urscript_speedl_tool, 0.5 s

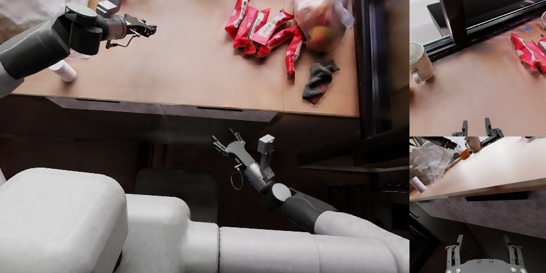R 59 815 182, -59 24 77, 75 50 43, 70. L -175 661 492, 34 74 58, 85 3 -53, 31. Camera 759, 0 98 22, 100 0 0

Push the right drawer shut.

halt
